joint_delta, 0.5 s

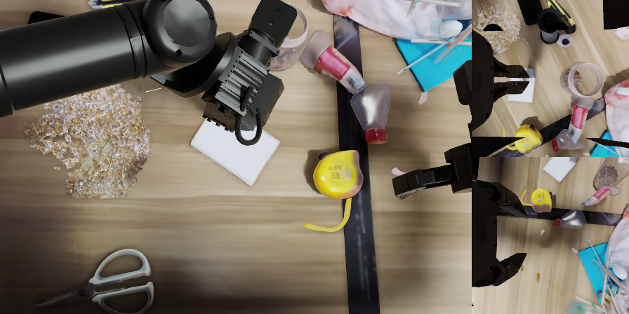R joints -77 -91 87 -110 -136 68 -47, 292 -420 71, -2 1 -100, 9 -100 -1, 100. L joints -81 2 -95 -69 151 47 69, 409 -130 46, 7 -4 -100, -49 -87 0, 7. Camera 155 -5 861, 23 -15 -96, -3 -99 14

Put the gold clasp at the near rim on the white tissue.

R500500500500500500500499 L515489491517474496478496
